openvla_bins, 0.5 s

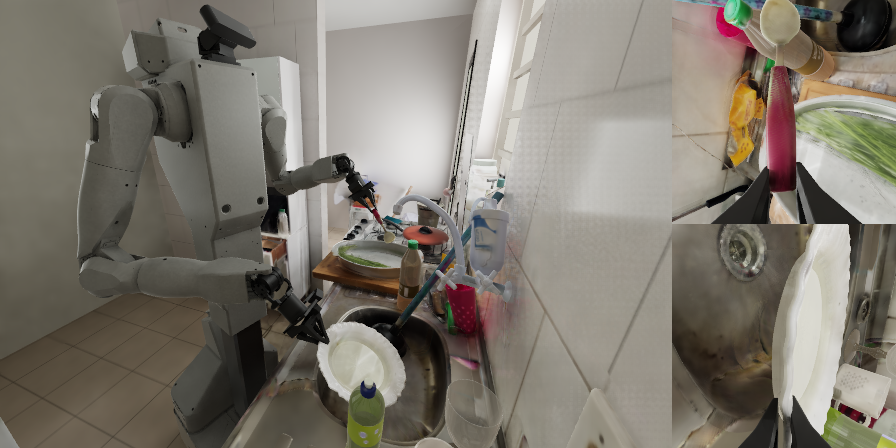R -30 299 690, 70 71 -3, 60 -62 -51, 7. L 140 -52 1006, 50 84 -22, -80 54 25, 16. Base. Head 24 58. Camera 601, 0 -94 -34

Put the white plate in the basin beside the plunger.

174 139 145 141 147 169 0 128 128 128 128 128 128 0 128 128 128 128 128
